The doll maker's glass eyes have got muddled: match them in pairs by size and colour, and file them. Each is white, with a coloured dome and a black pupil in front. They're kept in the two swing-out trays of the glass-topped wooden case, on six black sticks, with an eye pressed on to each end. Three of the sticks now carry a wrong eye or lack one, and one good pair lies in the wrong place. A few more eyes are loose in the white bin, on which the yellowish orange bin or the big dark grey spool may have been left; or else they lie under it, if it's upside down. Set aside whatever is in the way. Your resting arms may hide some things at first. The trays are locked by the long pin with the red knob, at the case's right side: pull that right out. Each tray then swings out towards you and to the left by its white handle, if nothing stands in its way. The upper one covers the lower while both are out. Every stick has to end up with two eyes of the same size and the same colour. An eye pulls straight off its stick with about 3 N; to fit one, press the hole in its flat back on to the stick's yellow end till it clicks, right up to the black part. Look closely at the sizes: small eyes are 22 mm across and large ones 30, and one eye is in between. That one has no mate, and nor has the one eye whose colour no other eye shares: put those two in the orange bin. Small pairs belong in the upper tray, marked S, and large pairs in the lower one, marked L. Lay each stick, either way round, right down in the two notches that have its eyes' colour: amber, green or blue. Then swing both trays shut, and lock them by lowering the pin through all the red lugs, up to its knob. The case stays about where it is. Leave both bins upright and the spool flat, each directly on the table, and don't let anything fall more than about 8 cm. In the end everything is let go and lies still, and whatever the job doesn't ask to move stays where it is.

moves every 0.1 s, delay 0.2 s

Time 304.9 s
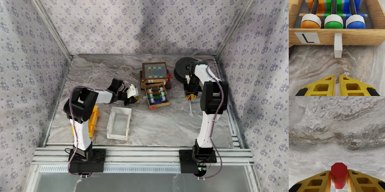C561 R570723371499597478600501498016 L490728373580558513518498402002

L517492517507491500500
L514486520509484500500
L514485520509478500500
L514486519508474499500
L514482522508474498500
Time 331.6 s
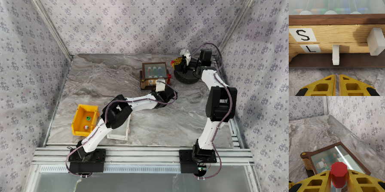C561 R540681410414526544545499589016 L521722390496557582600501504002

R500510499
R500510499
R500510499
R500510499
R500510499
R500509499
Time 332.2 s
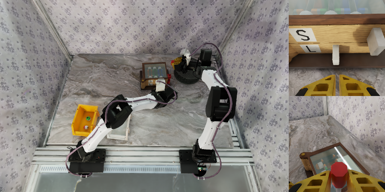C561 R540681410414525544545498589016 L521722390496557582600501504002

R500507500
R500505500
R500504501
R500504501
R500504501
R500504501
R500504500
R500504500
R500504500
R500503500
R500502500
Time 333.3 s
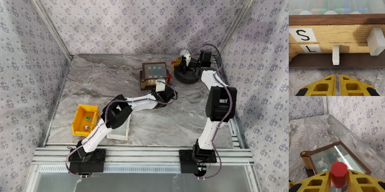C561 R540682410414526543545499589016 L521722390496557582600501504002

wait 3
R500503500
R500506500
R500505500
R500507501
R500506501
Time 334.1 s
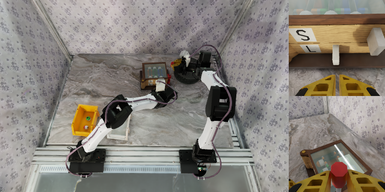C561 R540684409414526543545500589016 L521722390496557582600501504002

R500504501
R500502501
hold
R500503501
R500506500
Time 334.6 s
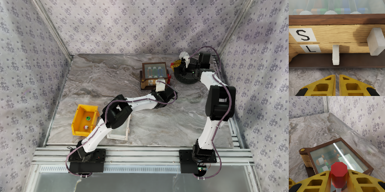C561 R540686410414526543545500589016 L521722390496557582600501504002

R500508500
R500509500
R500509501
R500509501
R500506501
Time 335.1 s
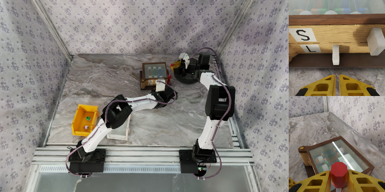C561 R540689409414526543545500589016 L521722390496557582600501504002

R500506500
R500506500
R500505500
R500507501
R500507501
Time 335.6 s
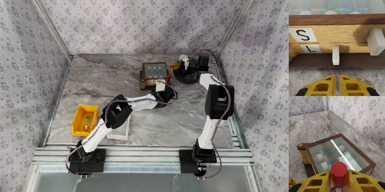C561 R540692409414526543545500589016 L521722390496557582600501504002

R500506501
R500506500
R500506500
R500505501
R500504501
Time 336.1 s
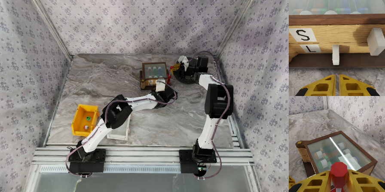C561 R540694409414526543545500589016 L521722390496557582600501504002

hold
hold
hold
R500502500
R500506500
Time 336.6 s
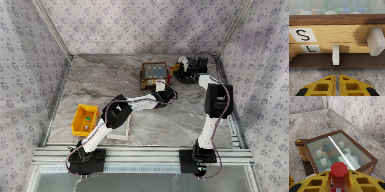C561 R540695410414526543545500589016 L521722390496557582600501504002

R500506500
R500507500
R500507500
R500505501
R500506501
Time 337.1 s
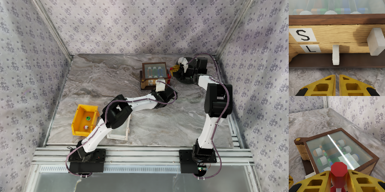C561 R540697409414526543545500589016 L521722390496557582600501504002

R500507501
R500506500
R500507500
R500507500
R500506500
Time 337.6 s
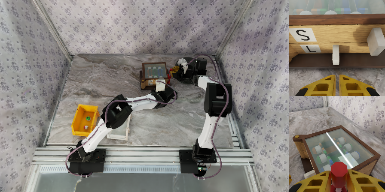C561 R540700410414526543545500589016 L521722390496557582600501504002

R500507500
R500508501
R500507501
R500505500
hold
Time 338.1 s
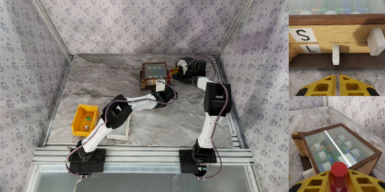C561 R540703410414526543545500589016 L521722390496557582600501504002

R500503500
R500505500
R500508500
R500510500
R500510500
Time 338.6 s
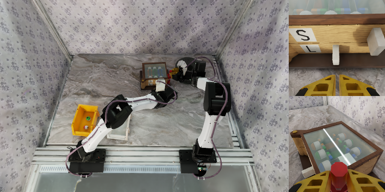C561 R540704410414526543545500589016 L521722390496557582600501504002

R500510500
R500507500
R500504501
hold
hold
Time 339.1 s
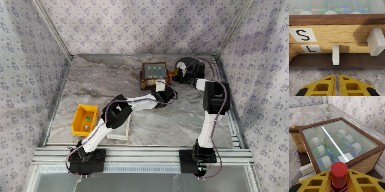C561 R540707410414526543545500589016 L521722390496557582600501504002

hold
hold
R500500500500500499520 L501500500500500500528
R500500500500500500520 L501500500500500500528
R500500500500500500515 L500500500500500500515
hold
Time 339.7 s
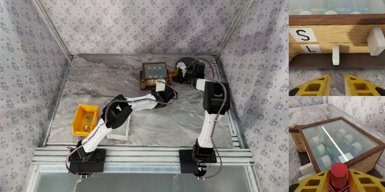C561 R540708410414526543545500589034 L521722390496557582600501504029

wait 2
R503491494499499501500
R505484489498498501500
R505482488497497501500
R507476488499497501500
R509468491502498501500
R510462494505498501500
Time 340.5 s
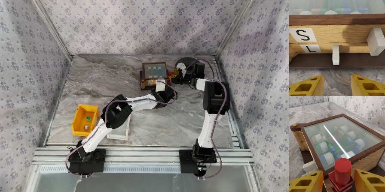C561 R540709408413528541544506590035 L521722390496557582600501504029

R509461495506498501500
R506466496506497500500
R507469497506498500500
R508470497507498500500
R510470497507499500500
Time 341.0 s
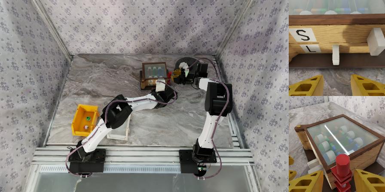C561 R543706407413528541545506589035 L521722390496557582600501504029

R511470497507499499500
R509470497507499499500
R505471497507498500500
R503472497507498500500
R502472498507498500500
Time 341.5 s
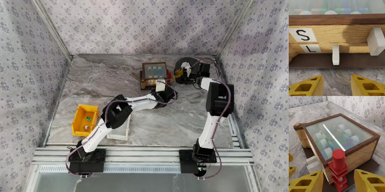C561 R546706406414529543546505589035 L521722390496557582600501504029

R502472498507498500500
R502472498507498500500
R501475498506498500500
R500482499504498501500
R500494499
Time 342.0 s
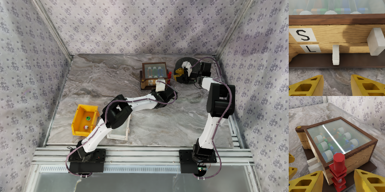C561 R547700406414527543545500589035 L521722390496557582600501504029

R500502499
R500505499
R500505500
R500504500
R500504500
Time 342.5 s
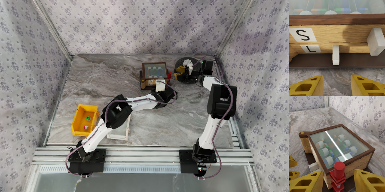C561 R547697406413526543544499590035 L521722390496557582600501504029

R500504500
R500504500
R500504500
R500504500
R500504500
R500504500
R500504500
R500504500
R500503501
R500504500
R500503500
R500503500
R500504500
R500503500
R500503500
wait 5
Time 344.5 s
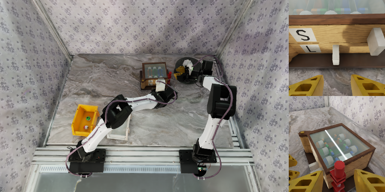C561 R547698406413526542544500590035 L521722390496557582600501504029

hold
hold
hold
hold
hold
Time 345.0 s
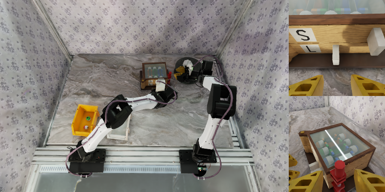C561 R547698406413526542544500590035 L521722390496557582600501504029

done
